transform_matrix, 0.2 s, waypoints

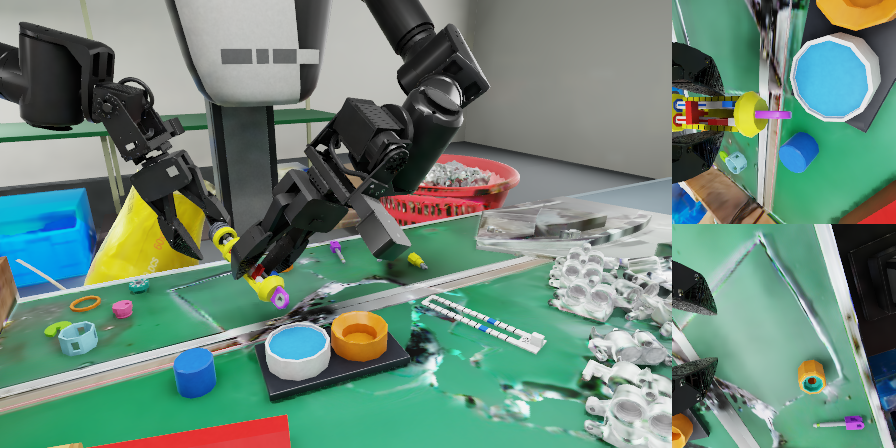R 184 -148 97, 11 37 -92, 34 86 39, 43. L 326 -120 110, -35 -55 -76, 38 -82 42, 33. Camera 835 -222 366, -85 39 -34, 42 91 -2
right matrix: -0.934 0.339 0.114 0.184 0.356 0.856 0.375 -0.148 0.030 0.390 -0.920 0.097; gripper: 0.043
left matrix: 0.855 0.378 -0.354 0.326 0.138 -0.824 -0.549 -0.120 -0.500 0.421 -0.757 0.110; gripper: 0.033

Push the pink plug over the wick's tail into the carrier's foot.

right matrix: -0.910 0.397 0.120 0.184 0.413 0.847 0.335 -0.171 0.032 0.354 -0.935 0.087
left matrix: 0.855 0.381 -0.351 0.327 0.145 -0.826 -0.545 -0.117 -0.498 0.415 -0.762 0.108; gripper: 0.017
